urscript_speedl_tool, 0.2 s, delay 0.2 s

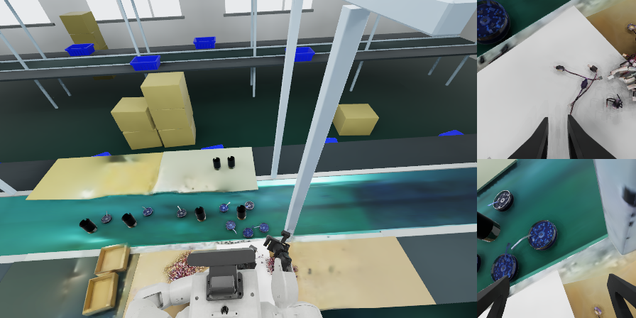R 169 1188 498, -4 62 78, 87 41 -28, 89. L 28 1253 416, 33 77 55, 84 2 -54, 18. Camera 1291, -3 71 70, 100 4 0

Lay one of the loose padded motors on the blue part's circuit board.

speedl(in_tool([0.000, 0.000, 0.000, 0.00, 0.00, 0.00]), a=5) # right
rq_move(3) # right
speedl(in_tool([0.006, 0.000, 0.002, 0.00, 0.00, 0.00]), a=5) # left
rq_move(205) # left
